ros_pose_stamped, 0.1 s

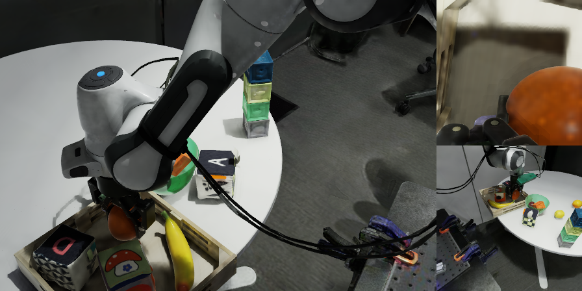R 631 78 45, -1 2 -100, -100 4 1, 69. Camera 149 545 830, 38 -64 -66, -86 -51 0
pose: {position: {x: 0.6311, y: 0.0783, z: 0.0445}, orientation: {x: -0.694, y: 0.720, z: 0.010, w: 0.002}}
gripper: {position: 0.0694}

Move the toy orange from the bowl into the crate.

pose: {position: {x: 0.6399, y: 0.0740, z: 0.0386}, orientation: {x: -0.693, y: 0.721, z: 0.001, w: -0.001}}
gripper: {position: 0.0297}
